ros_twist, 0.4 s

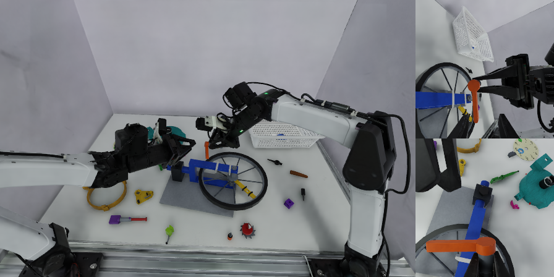R 322 -8 205, 9 63 -77, 98 7 17, 15. L 276 65 237, 59 -78 -23, -20 -41 89, 25. Camera -174 11 666, 75 0 -66, 2 -100 2

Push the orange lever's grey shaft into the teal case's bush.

right_twist: {linear: {x: -0.009, y: 0.017, z: 0.009}, angular: {x: 0.03, y: 0.02, z: -0.02}}
right_gripper: {position: 0.000}
left_twist: {linear: {x: 0.000, y: -0.001, z: 0.000}, angular: {x: 0.00, y: -0.01, z: 0.00}}
left_gripper: {position: 0.024}
